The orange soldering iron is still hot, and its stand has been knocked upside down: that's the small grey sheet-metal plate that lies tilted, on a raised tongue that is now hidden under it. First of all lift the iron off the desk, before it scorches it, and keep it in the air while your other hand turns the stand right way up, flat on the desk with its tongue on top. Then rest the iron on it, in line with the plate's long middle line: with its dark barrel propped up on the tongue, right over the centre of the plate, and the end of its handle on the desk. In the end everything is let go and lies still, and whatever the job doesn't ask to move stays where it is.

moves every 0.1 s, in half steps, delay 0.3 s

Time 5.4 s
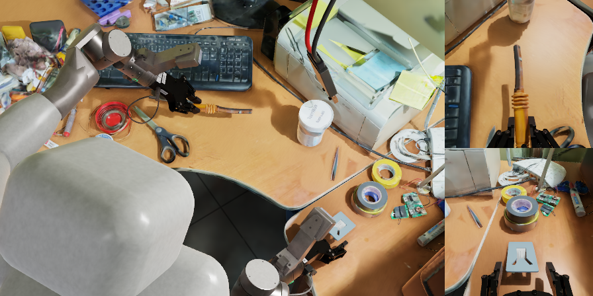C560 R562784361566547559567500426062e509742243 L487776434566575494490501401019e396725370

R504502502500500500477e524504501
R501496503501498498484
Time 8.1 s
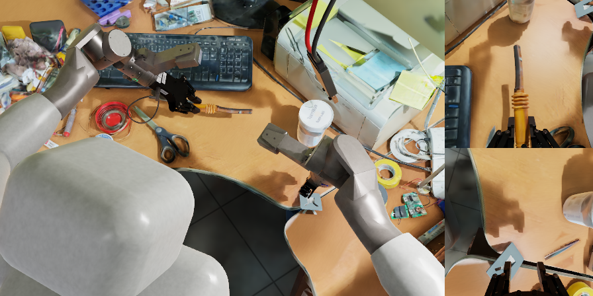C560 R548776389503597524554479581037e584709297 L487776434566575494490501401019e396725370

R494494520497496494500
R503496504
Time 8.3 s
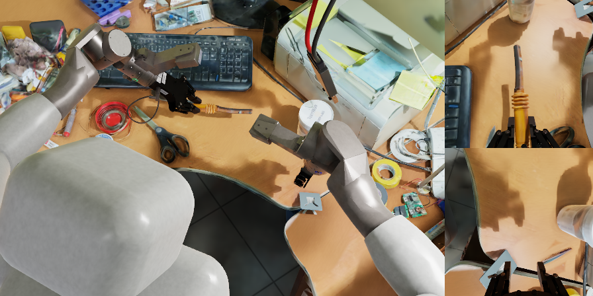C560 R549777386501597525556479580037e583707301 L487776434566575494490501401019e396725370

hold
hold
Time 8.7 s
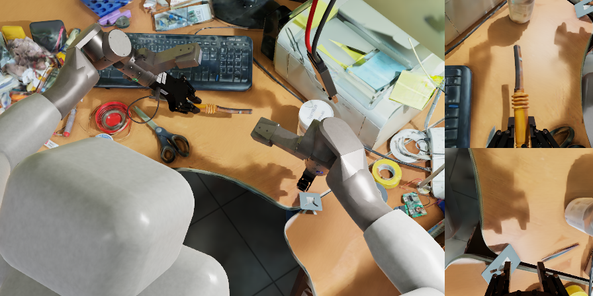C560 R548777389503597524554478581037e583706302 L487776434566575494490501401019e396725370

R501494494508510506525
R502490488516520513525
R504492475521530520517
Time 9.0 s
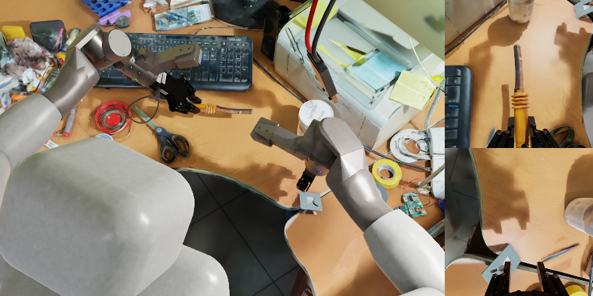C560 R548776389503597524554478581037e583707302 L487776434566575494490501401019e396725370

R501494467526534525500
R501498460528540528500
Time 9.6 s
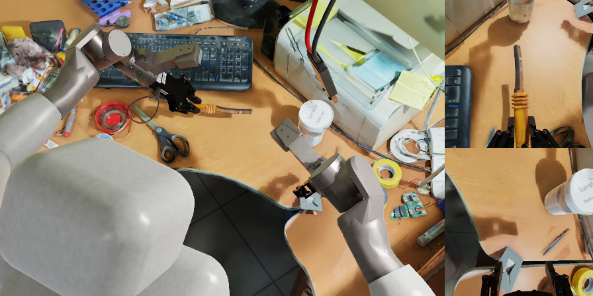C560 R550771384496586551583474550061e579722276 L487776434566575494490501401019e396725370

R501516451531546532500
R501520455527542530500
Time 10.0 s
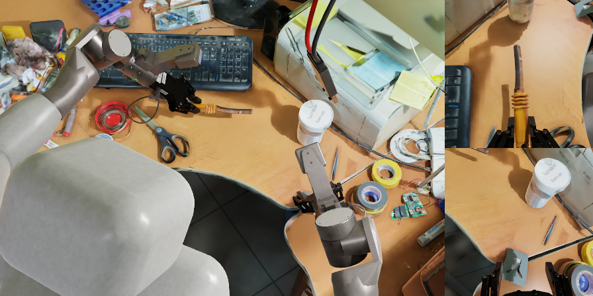C560 R551771377499569572597484516061e561735251 L487776434566575494490501401019e396725370

R503526477511522514500
R502520488505512507500
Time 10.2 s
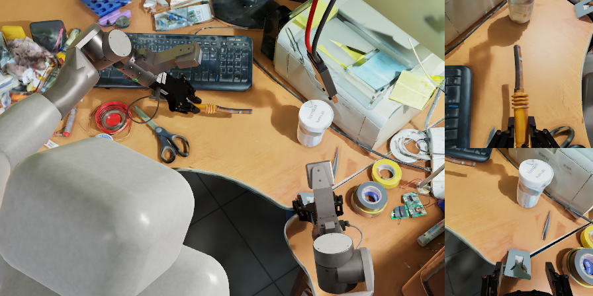C560 R551772374503562578600493502061e551737243 L487776434566575494490501401019e396725370

R502510492
R502502496
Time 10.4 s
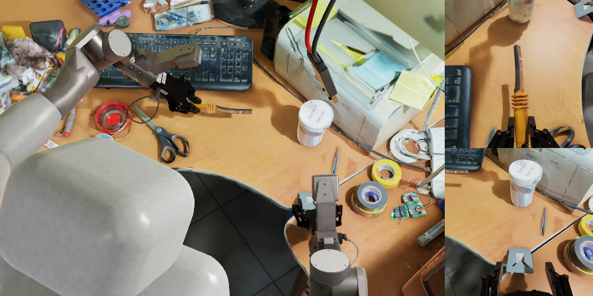C560 R551774372506558581600498495061e545737239 L487776434566575494490501401019e396725370

hold
hold
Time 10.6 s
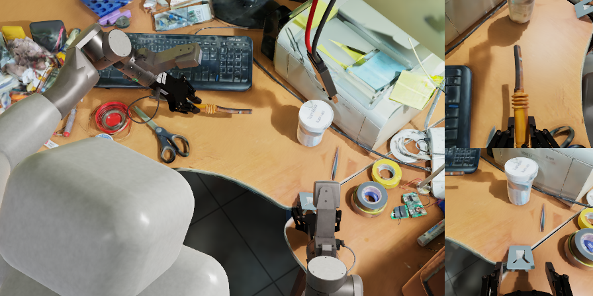C560 R551775371506558581600499493061e543737238 L487776434566575494490501401019e396725370

hold
hold
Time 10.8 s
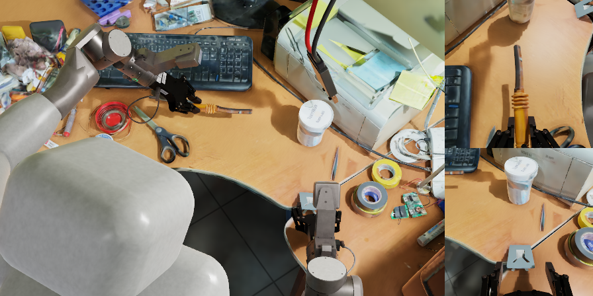C560 R551776371507558581600499493061e543737238 L487776434566575494490501401019e396725370

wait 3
R500518509
R499534520500502500500
R498542526498502499500
R496538529
R498528526
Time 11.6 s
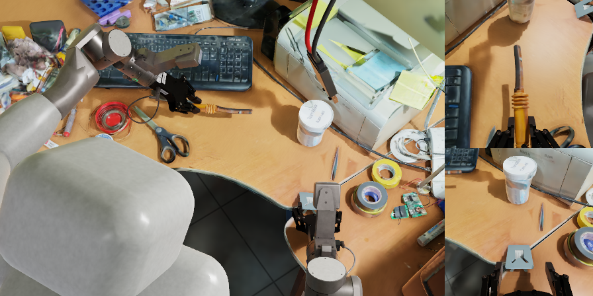C560 R551779373507558581600499492061e542738239 L487776434566575494490501401019e396725370

R499520520
R499508511500502500474
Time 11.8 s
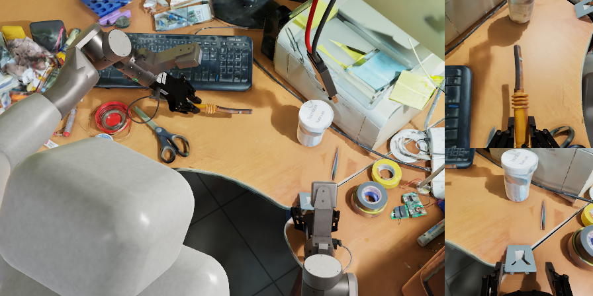C560 R551783375508558581600498491061e542740242 L487776434566575494490501401019e396725370

R497502505500500500474
R496500503500500500483
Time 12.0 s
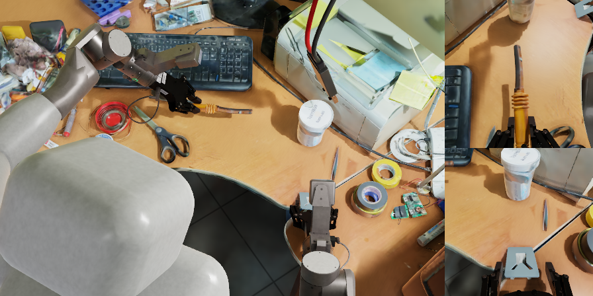C560 R551785377508558581600498491061e542741244 L487776434566575494490501401019e396725370

R499500502500500500489
R497500501500500500489
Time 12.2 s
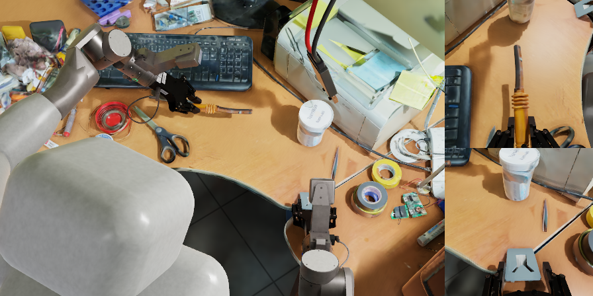C560 R551785378509558581600498490047e542741244 L487776434566575494490501401019e396725370

R497500501500498500489
R495492504498488495490
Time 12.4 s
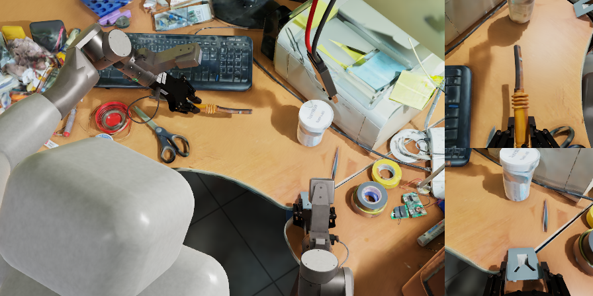C560 R551785378509558581600498490047e541741244 L487776434566575494490501401019e396725370

R496484507496480491490
R498470508492470485490
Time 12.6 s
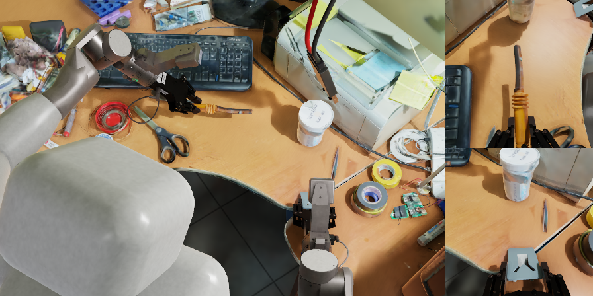C560 R551785378509558581600498491047e542741244 L487776434566575494490501401019e396725370

R500462509489464478490
R503458511484458474490
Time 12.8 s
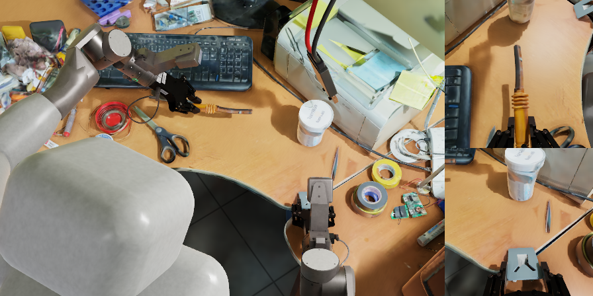C560 R550784378505560580600495498047e546740245 L487776434566575494490501401019e396725370

R503458513481456472490
R505458521479456471490
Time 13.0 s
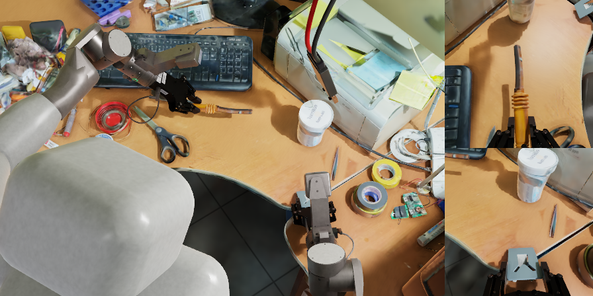C560 R550781378498563577599489511047e554737248 L487776434566575494490501401019e396725370

R501460528477456470490
R503464538475458469490
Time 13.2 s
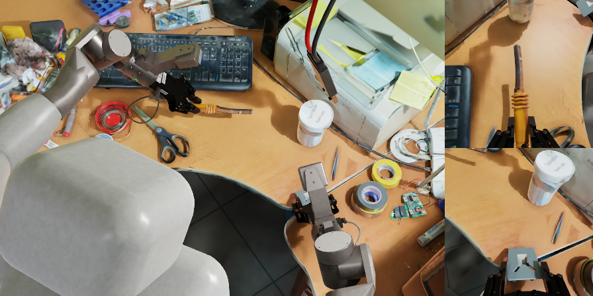C560 R549778379492570571594482528047e564733253 L487776434566575494490501401019e396725370

R502466544475460469490
R502472548474464468490
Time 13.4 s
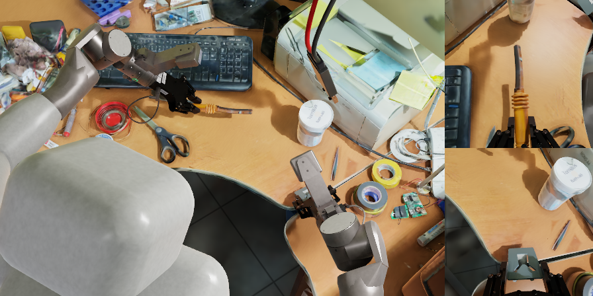C560 R548775380488577562586477545047e573728261 L487776434566575494490501401019e396725370

R502478548469468468490
R498486551467472467490
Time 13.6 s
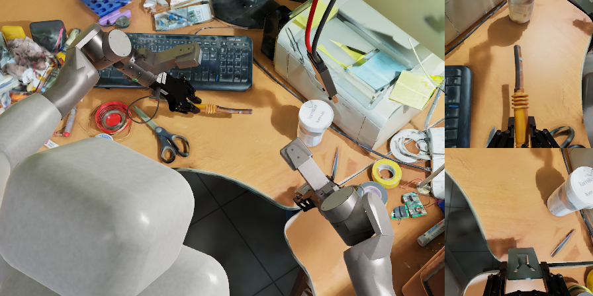C560 R548773383488584552576474560047e579722273 L487776434566575494490501401019e396725370

R499492554467474465490
R490496554467476460490
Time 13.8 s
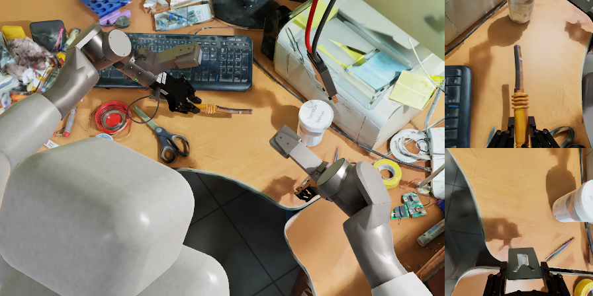C560 R547773387491591540565475572047e582716286 L487776434566575494490501401019e396725370

R484496553468478458490
R494498537468480457490
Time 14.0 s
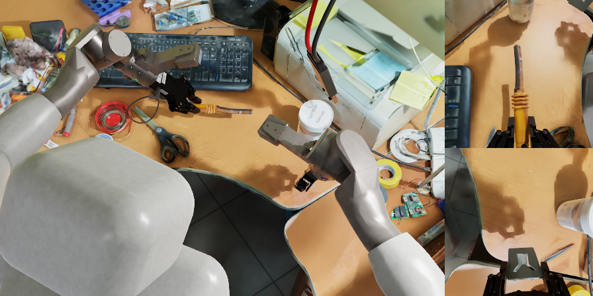C560 R547773391499596527555478580047e581709301 L487776434566575494490501401019e396725370

R510500523468482457490e425410610
R514514507468482466490e425418587
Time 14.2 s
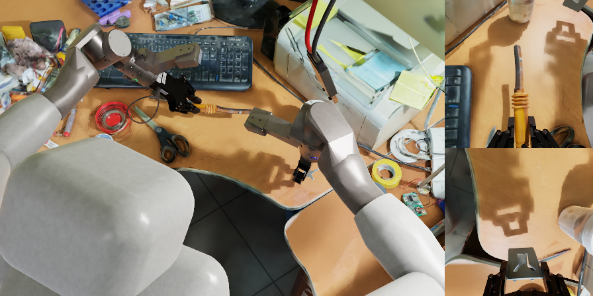C560 R545774395512598515546482587047e576702315 L487776434566575494490501401019e396725370

R518520500470480471490
R512516502478484477490
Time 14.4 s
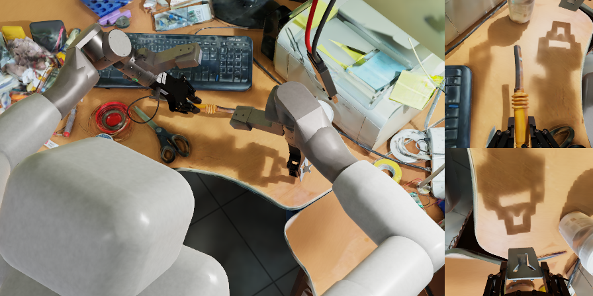C560 R545775396524597503538487592047e568695326 L487776434566575494490501401019e396725370

R505508507484486483490
R503502508491492491490
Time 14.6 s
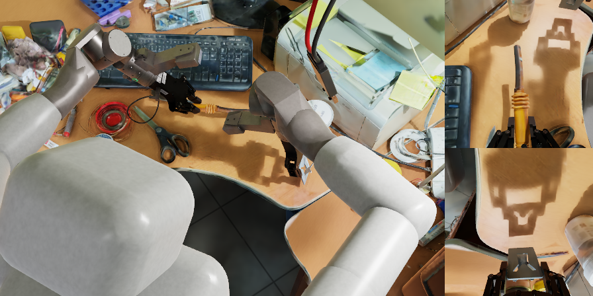C560 R546777396534594495530494595047e561689334 L487776434566575494490501401019e396725370

R503498504
hold
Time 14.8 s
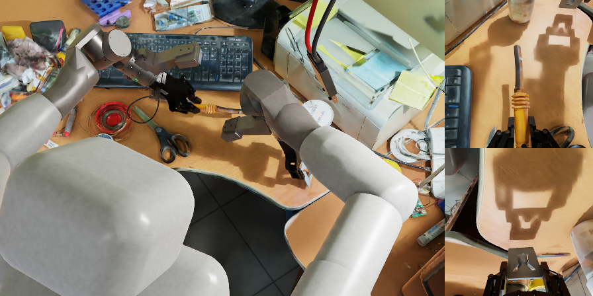C560 R547778397540591491525499597047e556687337 L487776434566575494490501401019e396725370

hold
hold
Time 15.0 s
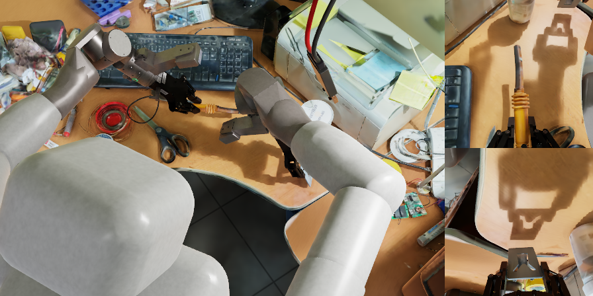C560 R547778397541591491524499597047e553686339 L487776434566575494490501401019e396725370

hold
hold
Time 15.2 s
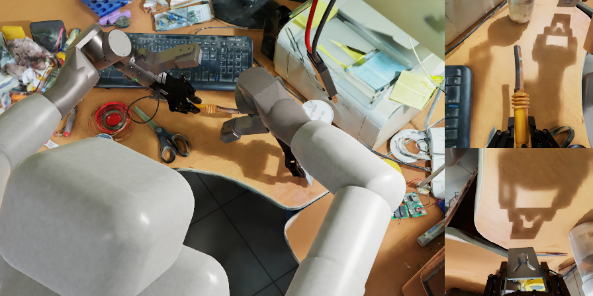C560 R547778397541591491524499597047e553686339 L487776434566575494490501401019e396725370

hold
R497510501500500500504
R497520501
R490526502500500500507
R483528502e474500511 Le489486508
R478526504e468496515 Le486482509
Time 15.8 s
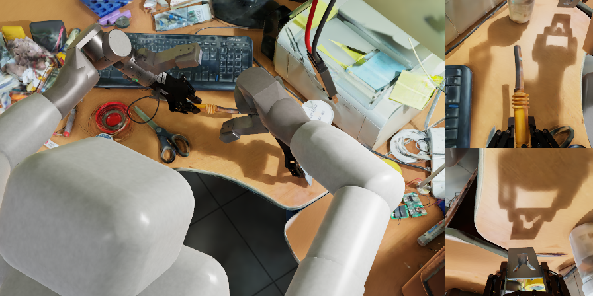C560 R547780398541591491524499597047e552687339 L487776434566575494490501401019e396725370

R485518508 L495502502
R485520508
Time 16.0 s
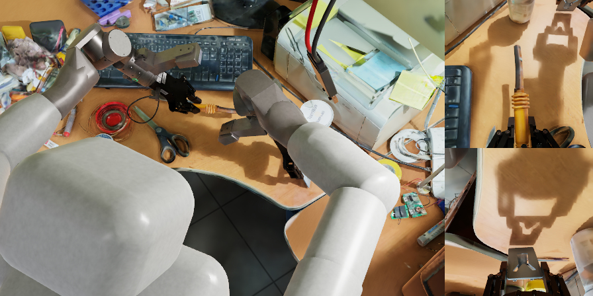C560 R544783397540591490524500597047e550687340 L488776434567574494490500400019e395724371

R482528504
R484530501
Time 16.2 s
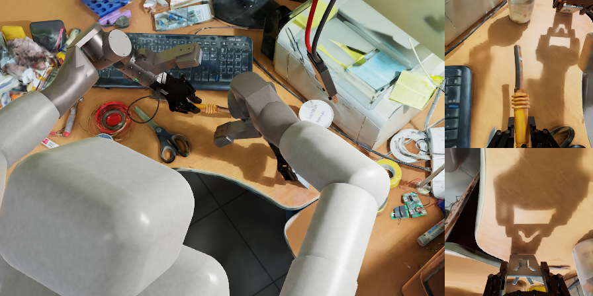C560 R543784399542590491524499597047e547687341 L487776434566575494490501401019e395723371

R487530500 Le488482510
R491526500e477508506 Le488482510
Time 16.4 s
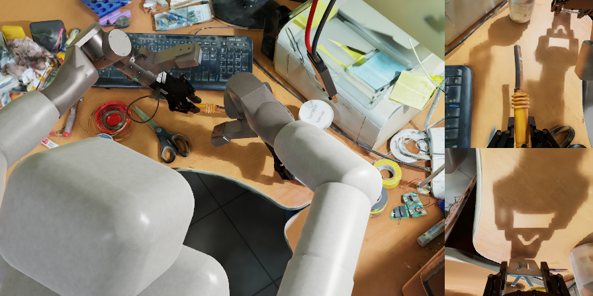C560 R541786399542591491524499597047e545689341 L487776434566575494490501401019e395723371

R493522501e479504505 L495502502
R503508504501498498516
